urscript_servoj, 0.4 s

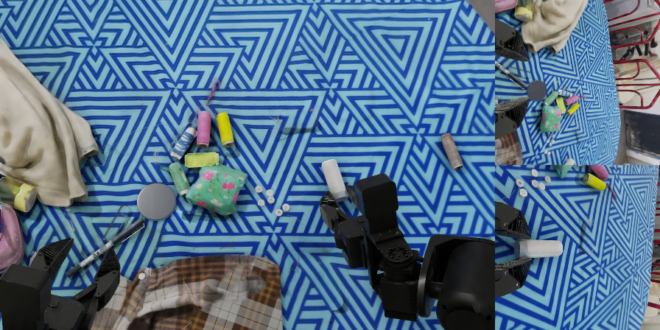R joints -4 -36 38 -117 -61 30 -54, 444 -147 27, 73 0 -68, 1 -100 0, 27. L joints 14 16 12 -149 -11 72 -49, 418 234 185, 72 -39 -58, -48 -88 -1, 50. Camera 160 86 1098, 33 -9 -94, -27 -96 0
servoj([-0.0755, -0.6316, 0.6568, -2.0433, -1.0577, 0.5261, -0.9345]) # right
rq_move(181) # right
servoj([0.2441, 0.2732, 0.2075, -2.5959, -0.1988, 1.2512, -0.8519]) # left
rq_move(117) # left

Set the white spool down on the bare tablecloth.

servoj([-0.0723, -0.6245, 0.6656, -2.0200, -1.0400, 0.5080, -0.9149]) # right
rq_move(214) # right
servoj([0.2699, 0.2405, 0.2437, -2.6117, -0.1842, 1.2542, -0.8249]) # left
rq_move(116) # left
